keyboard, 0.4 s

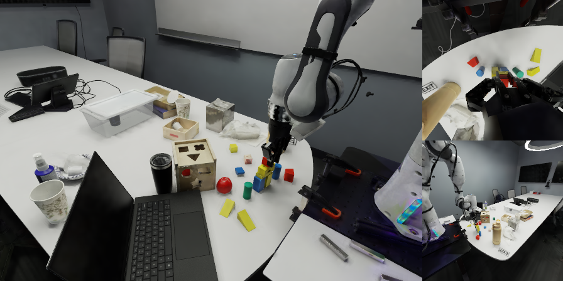R 221 475 622, 0 100 -1, -74 -1 -67, 29. Camera 609, 1 54 84, 100 -2 0

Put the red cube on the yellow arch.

> r1 x29
